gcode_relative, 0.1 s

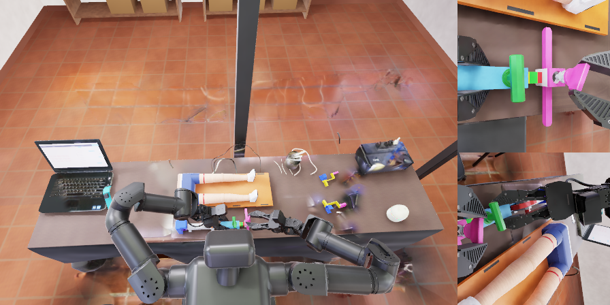R 295 -121 102, 29 81 -51, 94 -35 -2, 36. L 295 -3 23, 0 -50 -86, -100 -1 1, 30. Camera -82 -1 1339, 53 -2 -84, -4 -100 0

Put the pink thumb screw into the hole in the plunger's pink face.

T1 G91 G1 X0.1 Y0.0 Z-0.9 A0.0 B0.0 C0.0 S24.2
T2 G91 G1 X0.0 Y0.0 Z0.0 A0.0 B0.0 C0.0 S18.7
